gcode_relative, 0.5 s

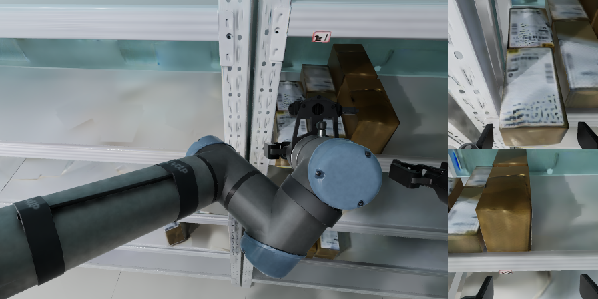R 448 -368 104, 82 1 -57, 2 -100 0, 87. L 494 -141 76, 73 2 -68, 3 -100 0, 86. Camera 76 -43 530, 66 10 -75, 13 -99 -3

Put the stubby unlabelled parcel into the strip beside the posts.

T1 G91 G1 X0.0 Y0.0 Z0.0 A0.0 B0.0 C0.0 S87.6
T2 G91 G1 X-0.2 Y-0.1 Z0.4 A0.0 B0.0 C0.0 S86.3
